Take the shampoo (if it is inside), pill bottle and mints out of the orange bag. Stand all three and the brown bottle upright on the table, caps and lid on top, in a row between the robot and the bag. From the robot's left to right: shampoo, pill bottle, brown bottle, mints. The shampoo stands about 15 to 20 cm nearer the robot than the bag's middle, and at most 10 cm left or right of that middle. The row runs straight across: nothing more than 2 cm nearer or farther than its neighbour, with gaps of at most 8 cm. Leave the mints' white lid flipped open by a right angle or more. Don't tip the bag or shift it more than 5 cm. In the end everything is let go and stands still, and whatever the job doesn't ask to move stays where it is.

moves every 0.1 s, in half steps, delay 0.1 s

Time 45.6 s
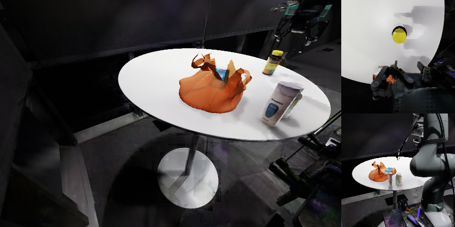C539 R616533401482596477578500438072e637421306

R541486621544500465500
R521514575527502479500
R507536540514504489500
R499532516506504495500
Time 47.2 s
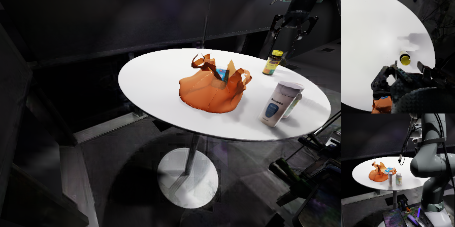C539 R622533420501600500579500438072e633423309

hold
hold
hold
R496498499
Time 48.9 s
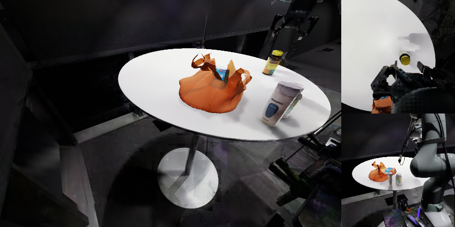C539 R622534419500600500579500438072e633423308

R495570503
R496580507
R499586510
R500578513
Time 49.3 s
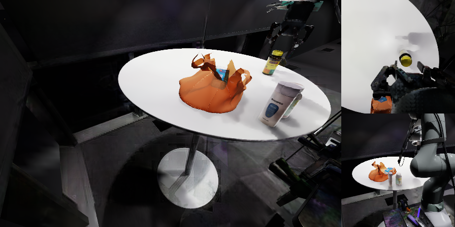C539 R621542418500600500578500438072e632424310

R503568511
R503546511
R503528511
R502514513
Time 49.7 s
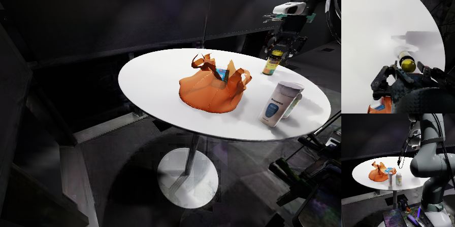C539 R621550417501600500578499437072e630427313

R502508513
R503506511499496502460
R502506509500498500460
R500506508500498500460
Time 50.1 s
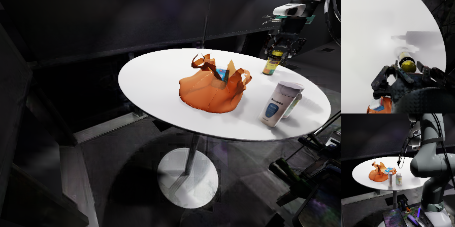C539 R621551418500600500579500438064e630427314

R498504508500498500460
R496502505500500500460
R499502504498500499460
R499502502498500499460
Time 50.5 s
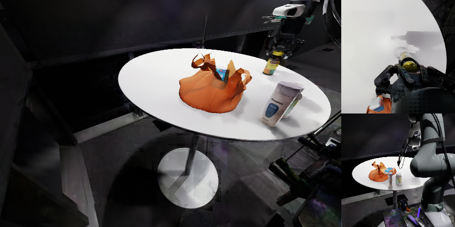C539 R621551419500600500579500439050e630428315

hold
hold
R501502496
R501502496
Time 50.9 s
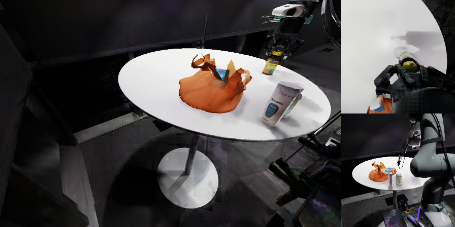C539 R621551420500600501579500439050e630428315

R500482494
R498462491
R493438460
R488414434500502500490
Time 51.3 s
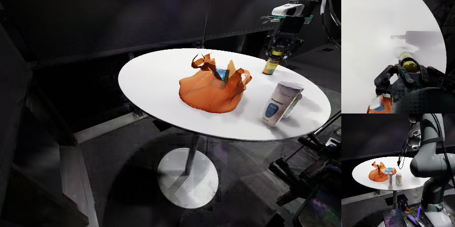C539 R621551419500600499579500439050e630427314

R479412383504504501490
R472420335506504500490
R466440300504504499490
R461456286506504500490
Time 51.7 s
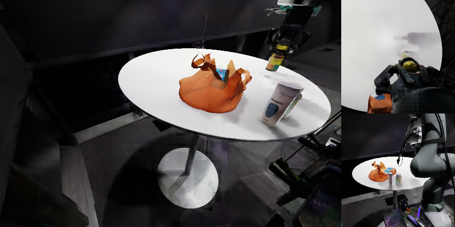C539 R617544411499600498579500439050e632422307

R460466284508504500490
R459472287509504498490
R459478294509504498490
R461480303508502500490
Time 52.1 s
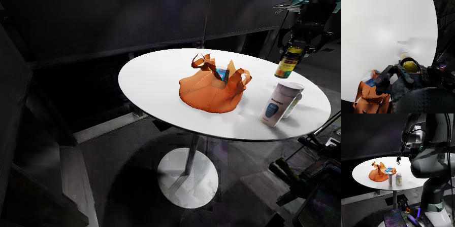C539 R608540380500600497579498438050e639412286

R465490329508502500490
R471500352508502500490
R479520394510500501490
R486536427510500501490
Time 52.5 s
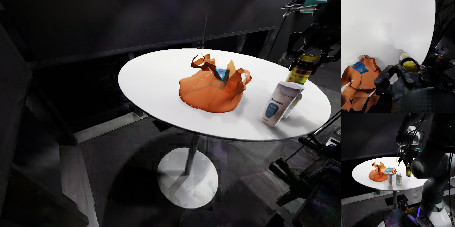C539 R601540357500600496579497439050e645409272

R496542457510500501490
R502542473508502500490
R502528486506502500490
R498514491506502500490
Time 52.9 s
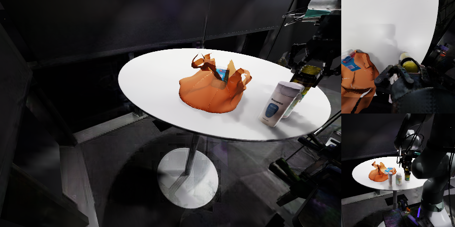C539 R600546350500600497579498439050e645409270

R495504494506502500490
R495498494508502502490
R495496494508502502490
R495496494508502502490
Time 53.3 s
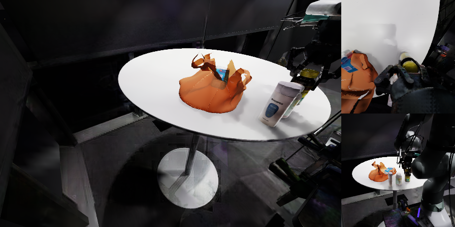C539 R600548350501600497579498439050e644409271

R498496493
R502494492
R506494495
R507492498
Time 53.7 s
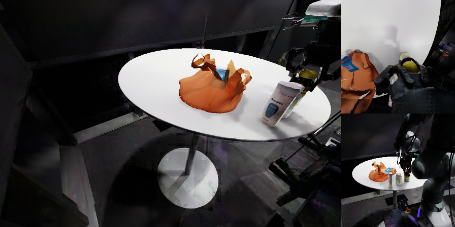C539 R599548349500600500579500439050e645409271

R504494499
R502496501
hold
hold
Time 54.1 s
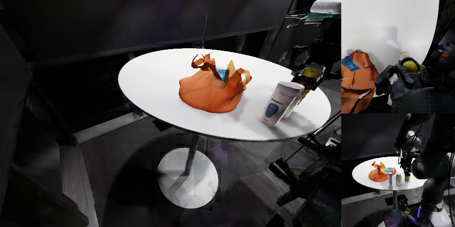C539 R600547349499600501579501439050e646409269

hold
hold
hold
hold
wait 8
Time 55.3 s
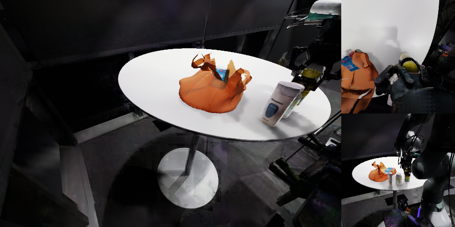C539 R600548349500600500579501439050e646409269

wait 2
R499504504
R499508504
R499514504
R498516506
R496516507
R496516507
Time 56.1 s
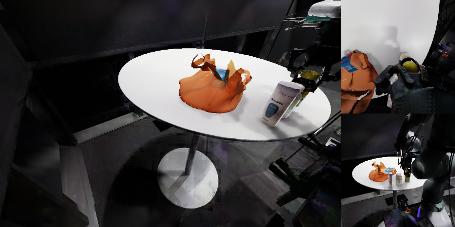C539 R600549349500600500579500439050e645409270

R496512505
R494508505
R495504503501500502523
R495500503501500502523
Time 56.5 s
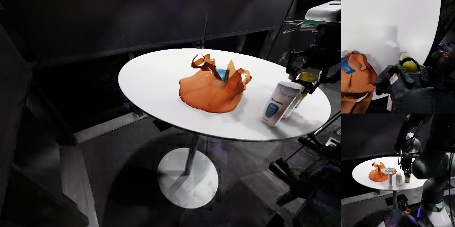C539 R600551349501600499579499439050e644409272

R495500503501500502523
R495500503501500502515
R498502501499500502505
hold
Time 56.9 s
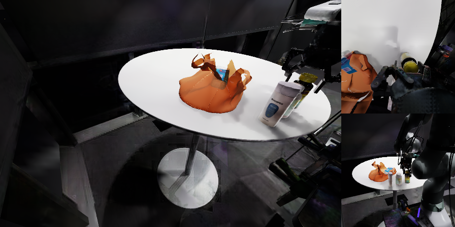C539 R600550350501600500579500439073e644409272

hold
hold
hold
hold
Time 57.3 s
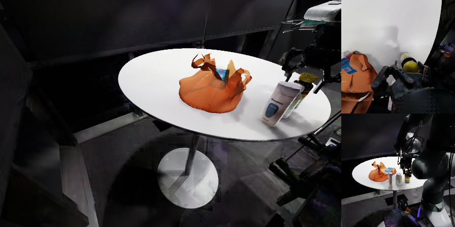C539 R600551350500600500579500438072e644409272

hold
hold
R501476498
R499456496502500501500
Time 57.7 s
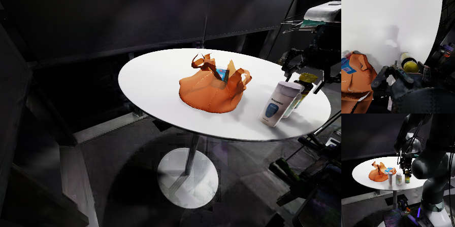C539 R600551350500600500579500438072e644409272

R500424492500498500500
R502396488497496497500
R492394506501526490508
R484404526505558483508
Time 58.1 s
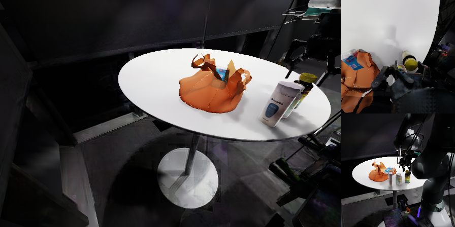C539 R598543351499600499578500438073e646409269

R477436543507584475506
R472468552509596469500
R470492560508598467500
R468508566506600466500
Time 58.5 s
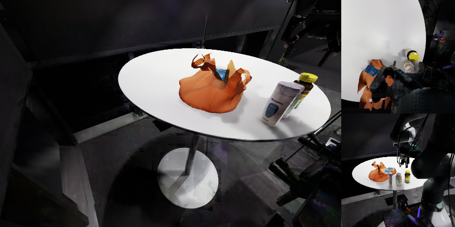C539 R593532355506600501551498414081e645409267

R462514570500598465500
R461514576498598466500
R456510579491598466500
R453508582489598467500
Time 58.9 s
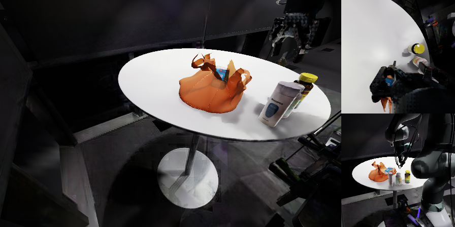C539 R586533363518598494505493400081e635411280

R449506581484598468500
R445506580484600470500
R445506580483600472500
R445504580483600472500
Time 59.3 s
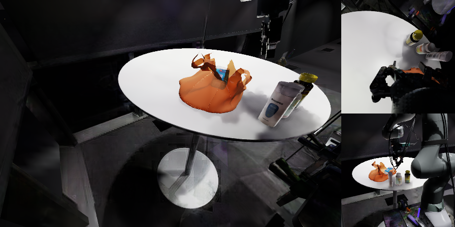C539 R578534372523595477458489410081e624420298

R446504576481600473500
R447502574478600475500
R448500568477600481500
R450500564475600484500
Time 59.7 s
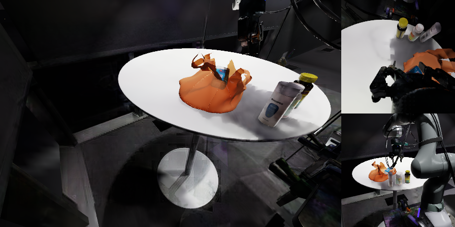C539 R570535381516590458420487441081e617432313

R453498559472600488500
R456494556471602491500
R459494553471598493500
R463494547471596493500
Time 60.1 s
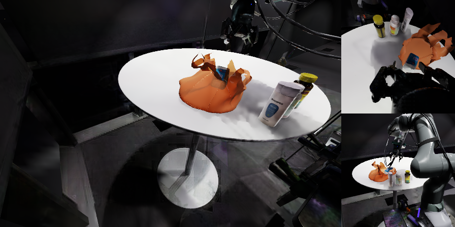C539 R561537389492583445402483488081e616444324

R474508526475578494500
R480524504478564496500
R486538492487540496500
R494546479492522493500
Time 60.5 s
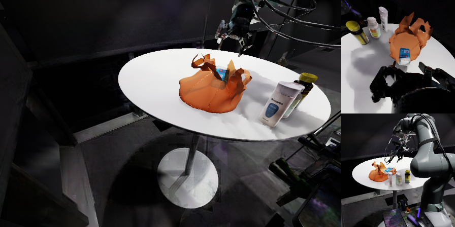C539 R556539395470577444405481525081e618448328

R500532479494512492500
R503514482494508492500
R504500487493508494500
R507494492495508494500
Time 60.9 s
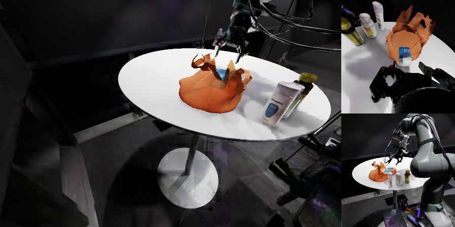C539 R554544393468576444406482529081e617449329

R509494492495508494500
R509494492496508493500
R509494492495506494500
R509494492497504495500
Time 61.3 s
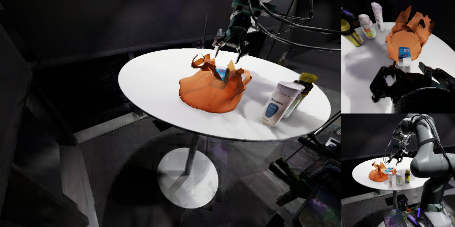C539 R554545393468576443406483531081e617449328

R508492494
R506492493
R506494495
R506498495
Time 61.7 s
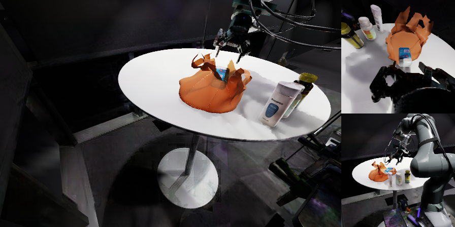C539 R555544392467575443407485534081e618448328

R505500497
R502502499
hold
hold
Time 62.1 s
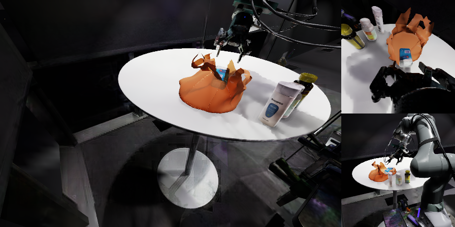C539 R555543392468576443407485533081e618447328

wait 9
R494514500499498502500
R487524496499494502500
R479542485501492502500
R474558476501490502500
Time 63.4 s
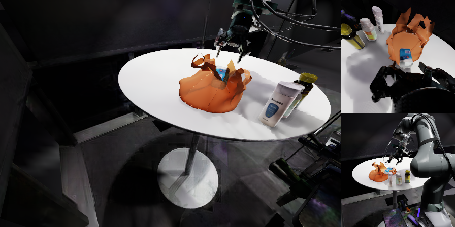C539 R555544391468576443407485532081e618447328

R475566465501490502500
R477570458501492502500
R482562461501494502500
R484552468
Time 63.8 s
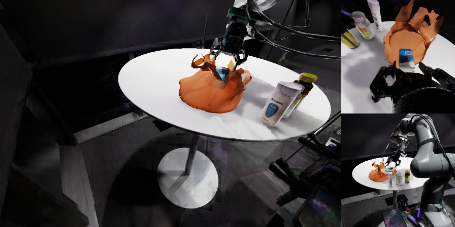C539 R551551387470576442406486530081e616449328

R489532480
R492518491
R494508498
R496504501
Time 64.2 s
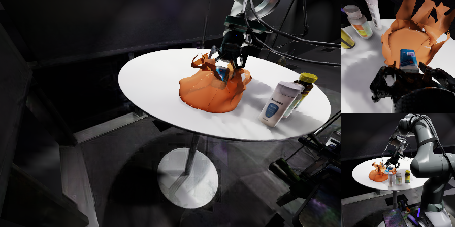C539 R550557383471576442405487529081e614449327

R496504501501498504460
R496504499501498504460
R496504499501498504460
R496504499501500504460
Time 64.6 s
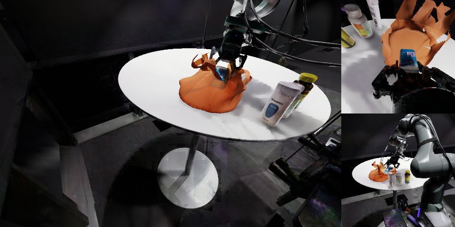C539 R550557383471576442405486528063e614449327

R498504499499500502460
R498504499500500500460
R499504502500500500460
hold
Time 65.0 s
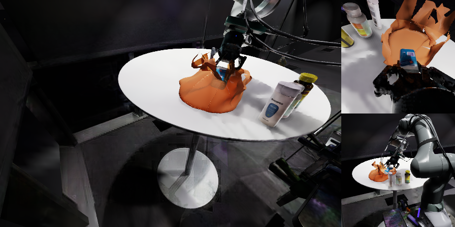C539 R549557383470575442405484528058e614449327

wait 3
R502488507
R505474512
R508442523
R511412534
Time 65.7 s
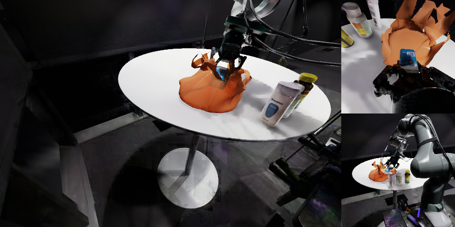C539 R549557384470576442405484528058e614449327

R515366542
R517330547496498499490
R550352536510512488490
R558394522515516486490
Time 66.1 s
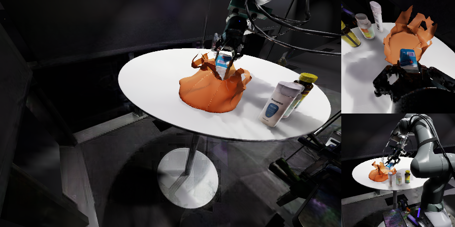C539 R551544390469576443405482527058e615447326

R597430504532530476490
R622460505544542465490
R643472505554550458490
R650472501556554452490
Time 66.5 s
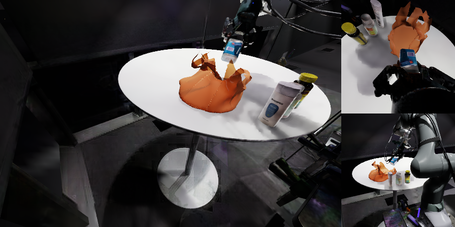C539 R562536399471588462409486538058e619436319

R649470496555556450490
R645476497553556449490
R640480500551556448490
R636490507551556446490
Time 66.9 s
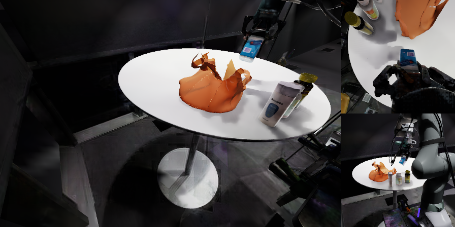C539 R585535405491599496419495559058e623423304

R633498515551556446490
R627508521548554445490e507488477
R624516524544550444490e488504497
R608524524538542451490
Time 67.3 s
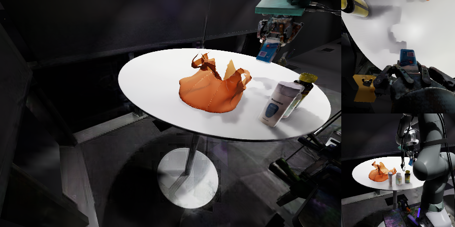C539 R604536409519597517435500576058e624419297

R594530528532536457490
R562542523524524469490
R540552520516514480490
R519550514510506488490
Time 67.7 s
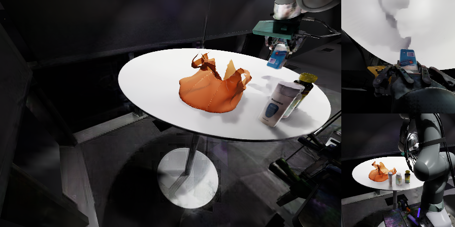C539 R620543411545586524452501588058e619422300

R507544511506500493490
R503522509506500495490
R501504511
R499490510
